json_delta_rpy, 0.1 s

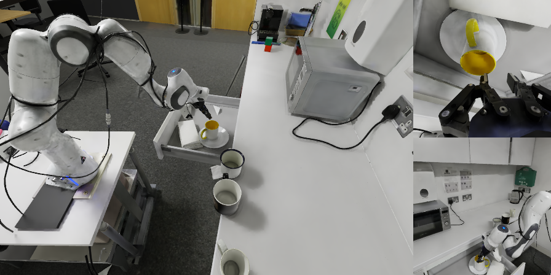R 604 339 -52, 44 18 -88, -44 90 -3, 43. Camera 601 -458 629, -1 68 -74, 100 1 0

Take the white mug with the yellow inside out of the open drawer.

{"arm": {"grip": 0.48}}
